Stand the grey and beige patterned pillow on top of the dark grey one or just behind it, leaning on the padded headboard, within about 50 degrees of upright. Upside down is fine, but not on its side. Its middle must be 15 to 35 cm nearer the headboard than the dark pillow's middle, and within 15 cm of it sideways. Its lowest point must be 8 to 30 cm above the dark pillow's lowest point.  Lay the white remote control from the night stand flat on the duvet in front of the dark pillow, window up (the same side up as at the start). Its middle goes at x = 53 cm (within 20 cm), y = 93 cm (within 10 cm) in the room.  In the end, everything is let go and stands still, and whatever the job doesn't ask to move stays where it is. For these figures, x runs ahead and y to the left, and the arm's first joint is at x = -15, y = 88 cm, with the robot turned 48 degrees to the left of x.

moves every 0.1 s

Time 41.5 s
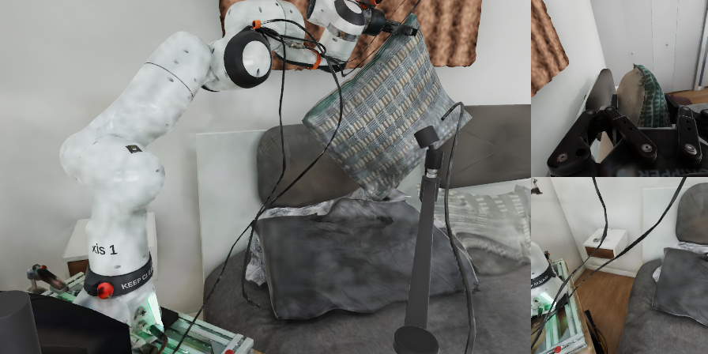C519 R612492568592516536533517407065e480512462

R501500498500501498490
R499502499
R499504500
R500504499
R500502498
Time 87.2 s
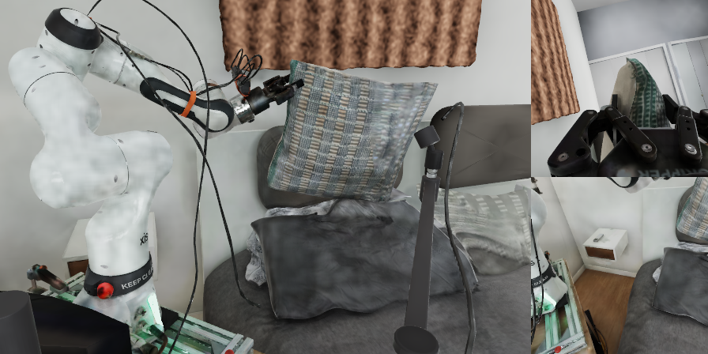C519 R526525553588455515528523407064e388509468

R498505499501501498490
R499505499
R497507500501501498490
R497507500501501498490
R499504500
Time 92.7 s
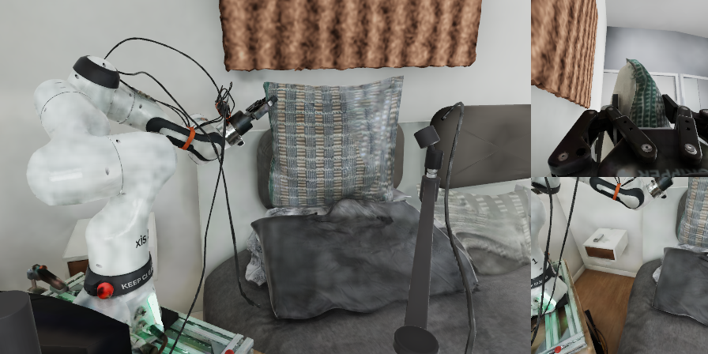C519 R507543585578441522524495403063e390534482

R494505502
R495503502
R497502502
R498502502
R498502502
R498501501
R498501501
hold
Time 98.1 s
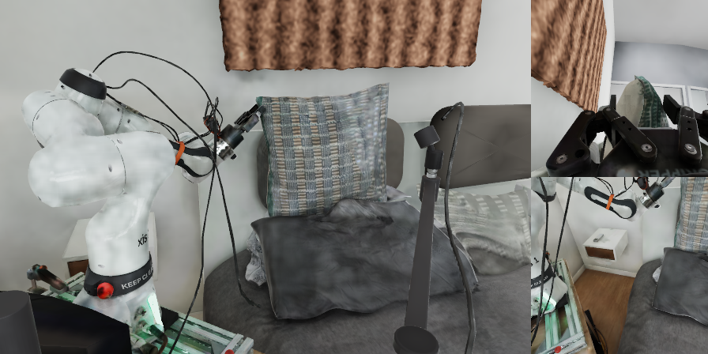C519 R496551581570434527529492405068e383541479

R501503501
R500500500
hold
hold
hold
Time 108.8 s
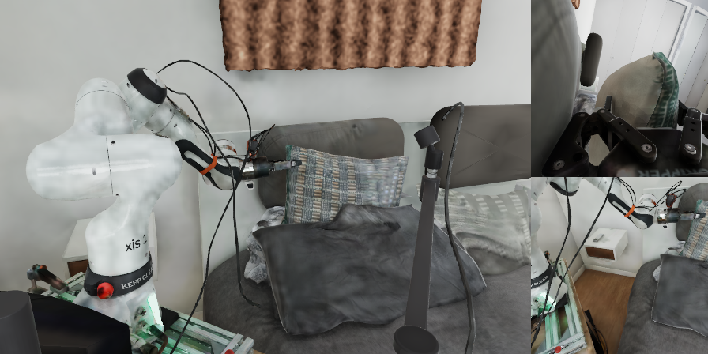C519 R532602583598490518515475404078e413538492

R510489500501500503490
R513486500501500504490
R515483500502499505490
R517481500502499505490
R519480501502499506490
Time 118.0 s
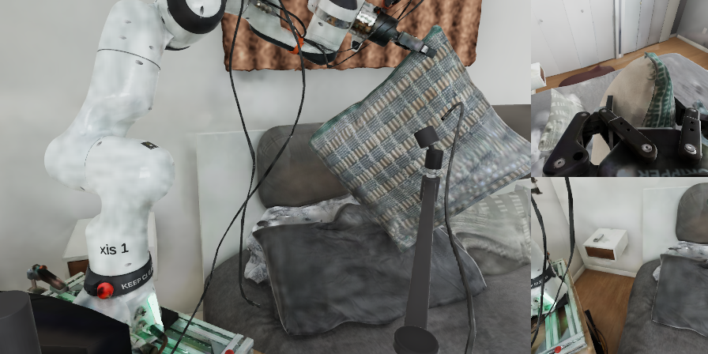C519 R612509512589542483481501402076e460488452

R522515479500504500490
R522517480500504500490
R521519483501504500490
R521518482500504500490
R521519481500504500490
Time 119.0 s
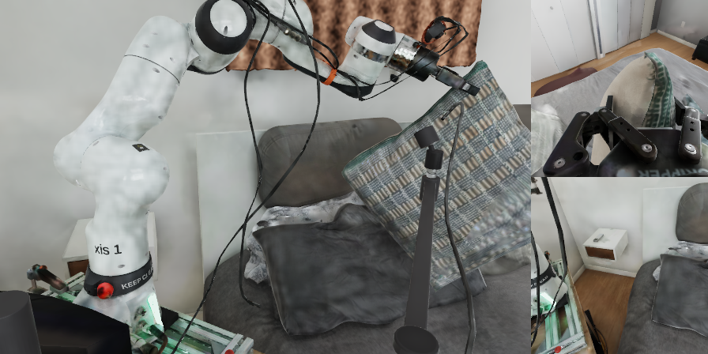C519 R633531492586542471468501405076e474499455

R515524487500502500490
R514525488
R513527489
R509520494
R506522495
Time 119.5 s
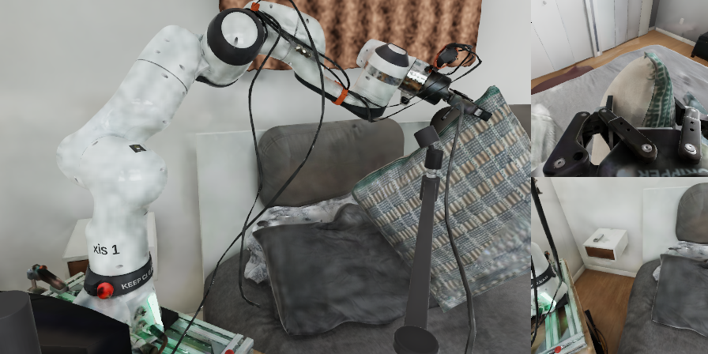C519 R640544487585543470466501406076e480505456

R504523497499500499490
R504524497
R504520498
R503513499
R502515499499500499490
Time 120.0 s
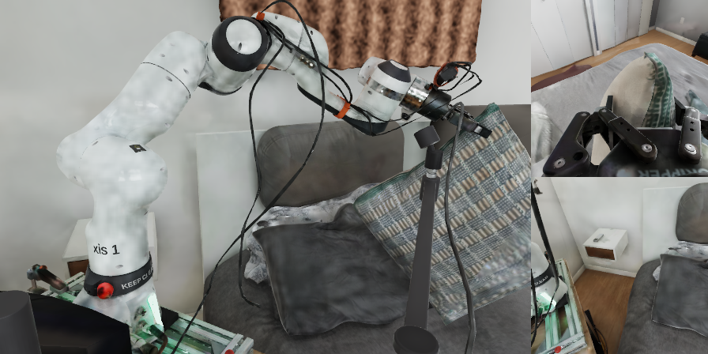C519 R641555487586542469466500406076e481509458

R502511499
R501506499
R501504500
R501508500
R501508499
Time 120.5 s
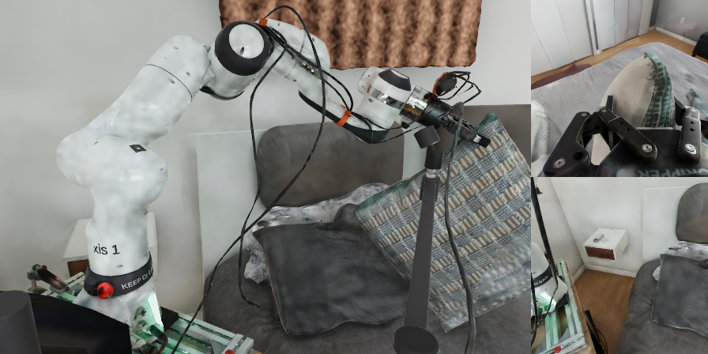C519 R642560487586542469466500406076e482511459

R501504499
R501503499
R500505500
R500505500499500499490
hold
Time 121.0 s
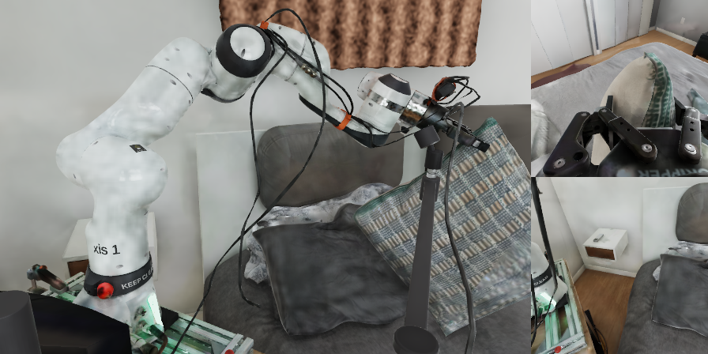C519 R642563487586541469467499406076e483513460

R500499498
R500498498
hold
hold
hold
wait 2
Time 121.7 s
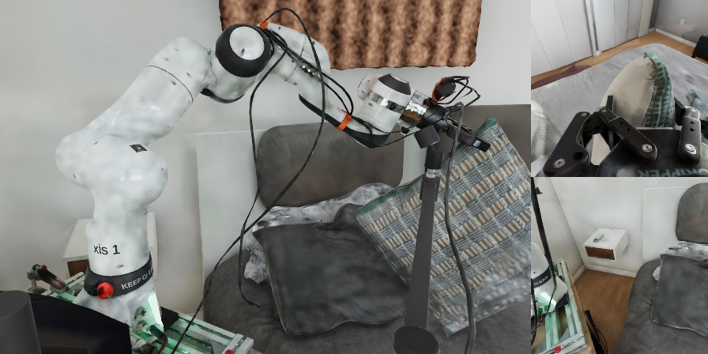C519 R642563486586540469466499406076e482513461

hold
R498501503
R496502506499500499490
R492504511498500498490
R490506512497499498490
R487508517496498497490
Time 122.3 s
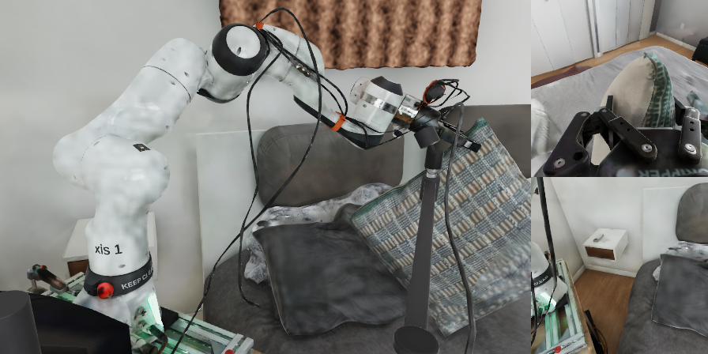C519 R638565491587538469468497405075e479513464

R484508519495498497490
R480508523495498496490
R477507524495497496490
R485504515496498496490
R484504513496497496490
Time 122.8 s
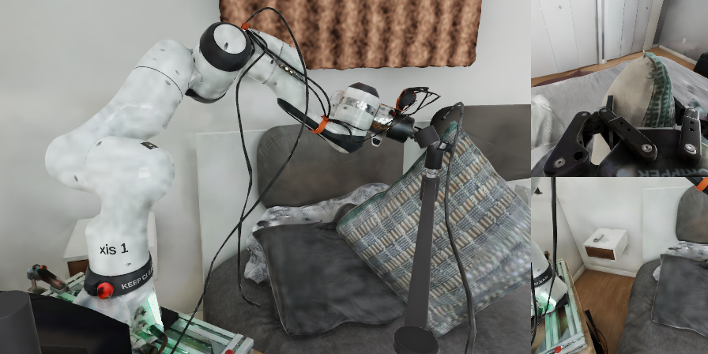C519 R628568502591530471472492404075e470513471

R481506516495495496490
R480506515497496497490
R478507513497496497490
R477509513496494496490
R479508511496495497490
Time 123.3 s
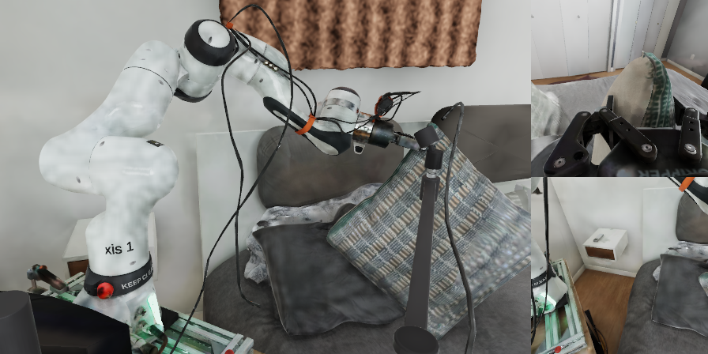C519 R616571511595522479482487403075e461512476

R477510510496496497490
R476511510496495496490
R479510507497496496490
R475512507497496497490
R475514508496494497490
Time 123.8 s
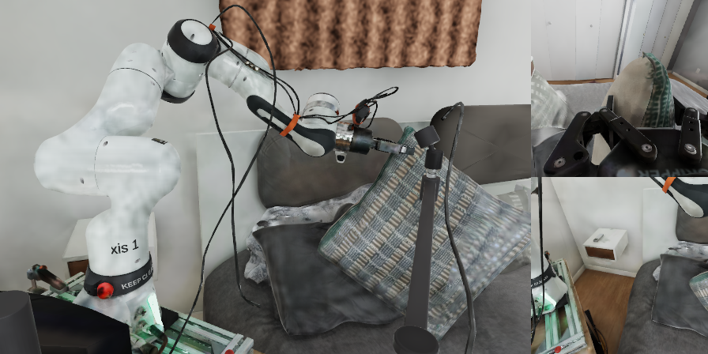C519 R604574516598515487489482402075e450512481

R478513505497495497490
R475514503497495496490
R474516503497494497490
R477514501497495497490e482500504
R475515499497496497490e482500503
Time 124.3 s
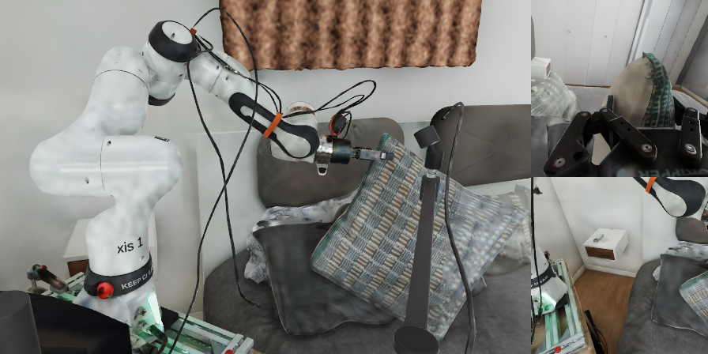C519 R591579519600508496498477403074e438513484

R474517499497494497490
R476514498498495497490
R474515497498495497490
R474517498497494496490
R478515496498495497490
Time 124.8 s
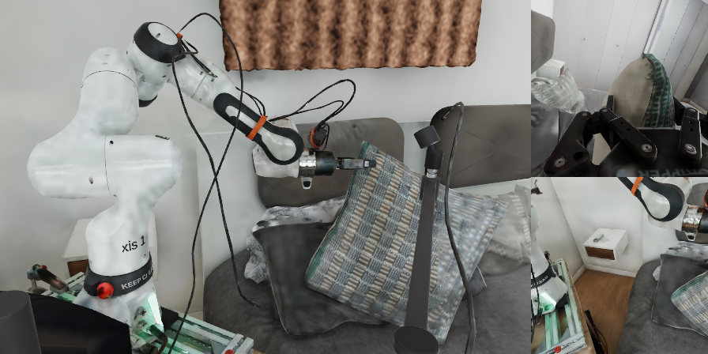C519 R578585520600501507507472404074e428514485

R476515495498496496490
R475517496497495496490
R478515496497495497490
R476516495498495496490e484505501
R476516494498495496490
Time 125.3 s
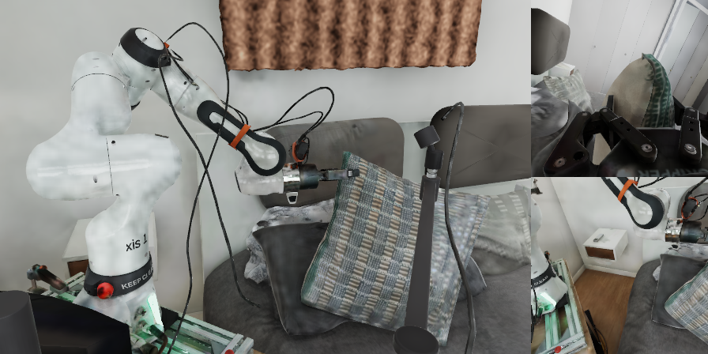C519 R566592518599495516514467407074e418518486

R479514495498496496490
R476515494498496496490
R476516494498495495490
R478515494498495496490
R477516494498495496490
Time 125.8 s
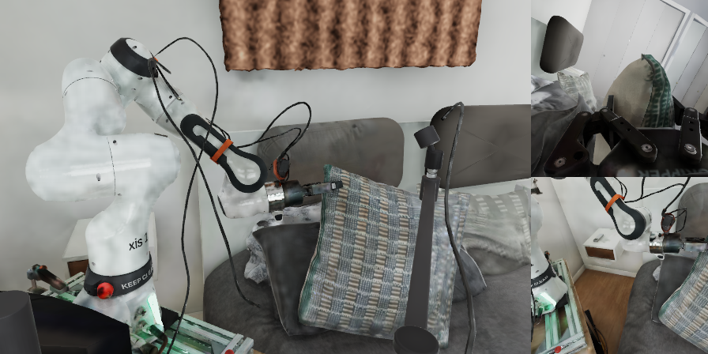C519 R553599516596489525519462409074e409523486

R477516493498495495490
R480515493498496495490
R478516490499496495490e487516502
R478517490498496495490e489515501
R481515491499496496490
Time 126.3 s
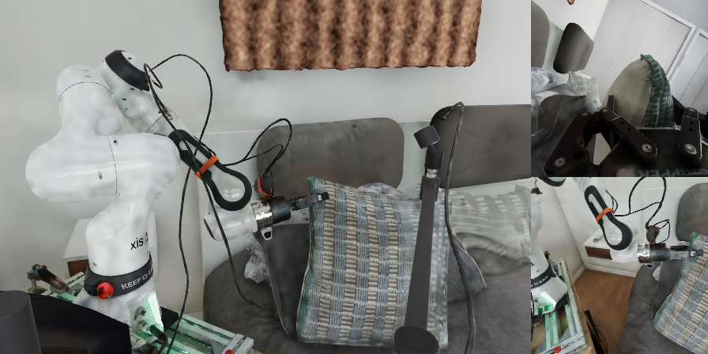C519 R542608512593483534524457413074e402530487

R480516490499496496490
R481516490499496496490
R483515490499496496490
R486513490499497496490
R490510492499498497490
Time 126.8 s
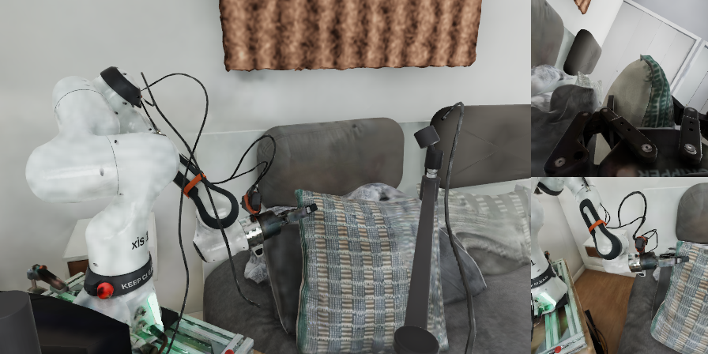C519 R534615508589479540527454416073e396538487

R490510492499498497490
R493507493
R495505494500500498490
R495505494500500498490
R494506494499499498490
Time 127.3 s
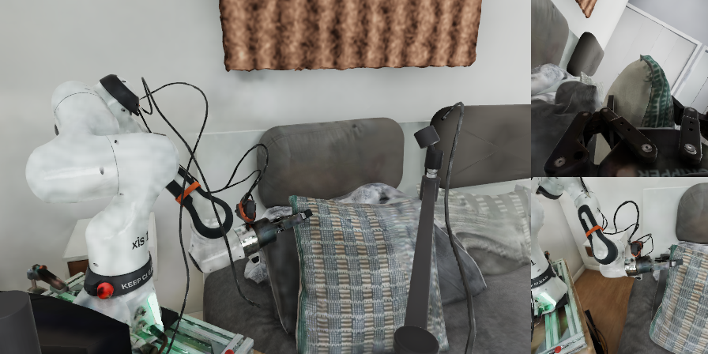C519 R530618506587477543528452417073e394542486

R495505494499499498490
R497503495
R497503494500500498490
R496504494
R497503495
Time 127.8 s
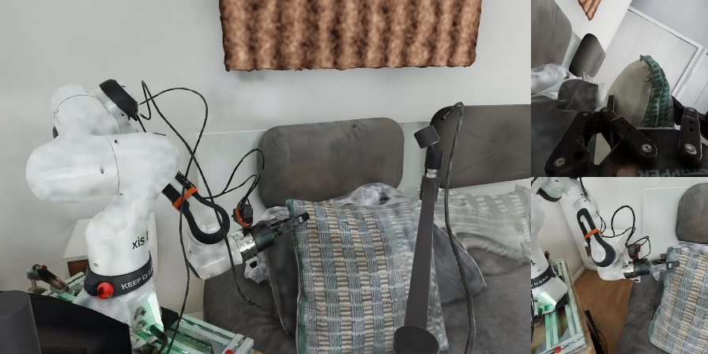C519 R528620505586476544529451417073e393545486

R499501496
R501500497
R501500497
R501500497
R501500498
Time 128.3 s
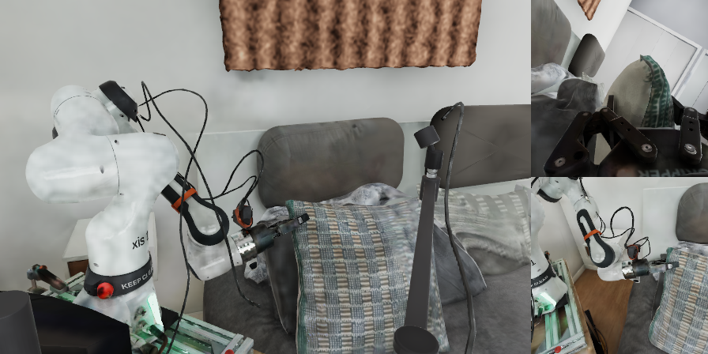C519 R528620505586476544528451417073e393546486

hold
hold
hold
R500500500500499499515
R500500500500499499515
R500500500500499500515
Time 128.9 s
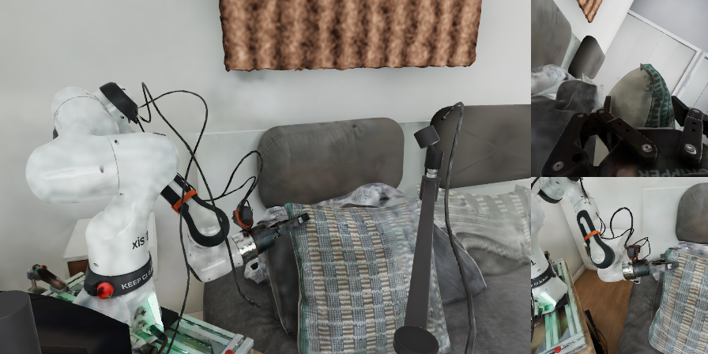C519 R528620504586474544528451418085e393547486

R500502500500500501508
hold
hold
hold
hold
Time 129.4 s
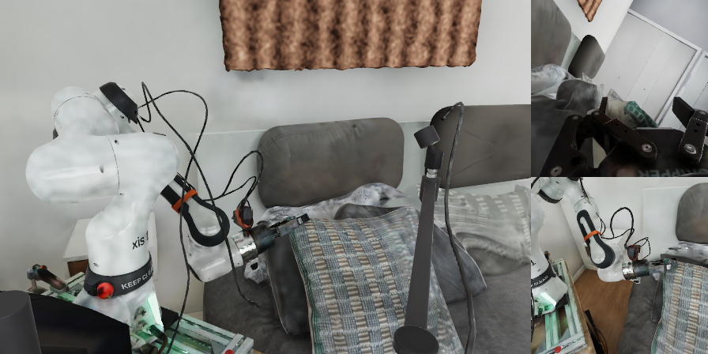C519 R528620504586475544528451418089e392546486

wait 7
R488500494
R476501488
R467499485
R468498486
R483498492
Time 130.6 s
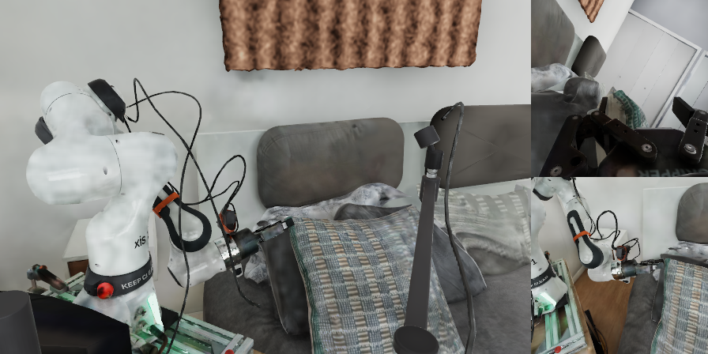C519 R517621498586475545529451418089e386543482

R487498493
R486499492
R481499491
R487498496
R492499497
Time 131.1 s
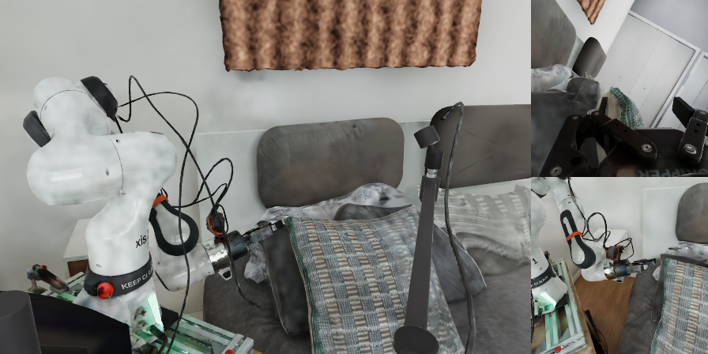C519 R510621495586475545529451418089e382541479

R493500496
R491499495
R491498496
R493498497
R493499497
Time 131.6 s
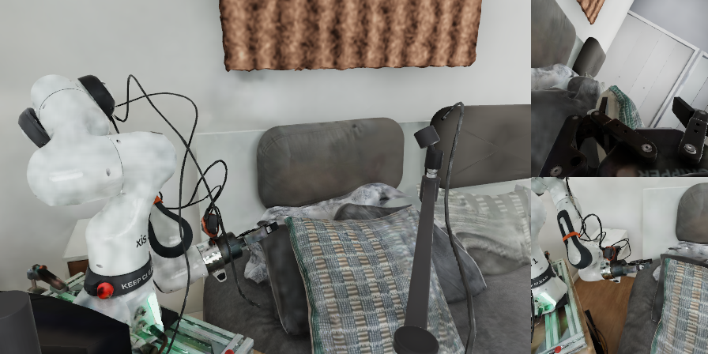C519 R507621493586475545529451418089e381539478

R493499497
R494499498e501495499
R496498499e502496500
hold
hold
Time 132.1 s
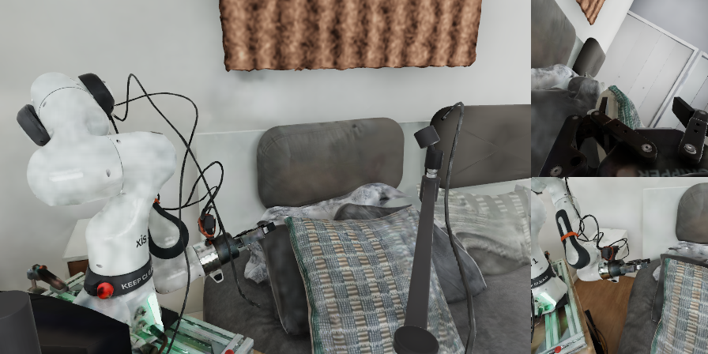C519 R505621492586475545529451418089e381538477

hold
hold
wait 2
R501484497500500500485
R502468493500500500485
R502458491500500501473
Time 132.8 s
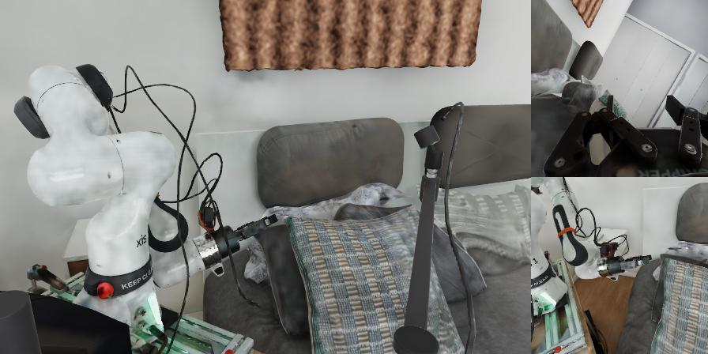C519 R505615491586474544528451417074e381533476

R501460492500500501483
R502462492499500501469
R503462492499499501478
R503461491500499501473
R501477496500500500483e514467485
